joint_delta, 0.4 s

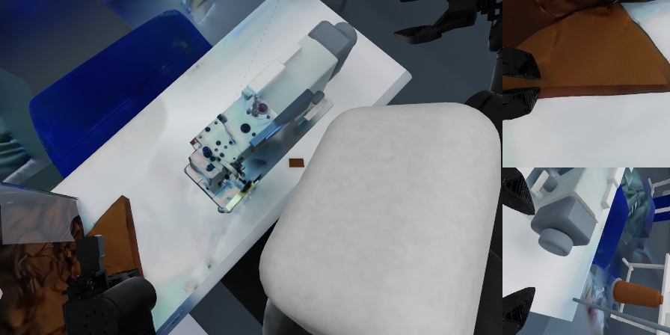R joints 19 -22 -66 -110 4 28 96, 272 -550 239, 71 40 -58, 49 -87 0, 92. L joints 6 38 -12 -120 -42 84 -76, 318 359 22, 13 -8 -99, -57 -82 -1, 9. Camera 161 56 872, 15 -15 -98, -71 -70 0

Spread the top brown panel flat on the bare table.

L503501499495499504500491
